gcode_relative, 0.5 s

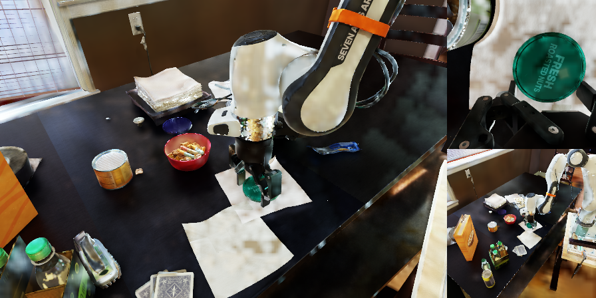R 452 82 5, -3 2 -100, -94 35 3, 81. Camera 219 491 493, 48 -63 -61, -82 -58 -4

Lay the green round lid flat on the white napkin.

G91 G1 X0.2 Y0.4 Z0.5 A0.0 B-0.1 C0.0 S41.0
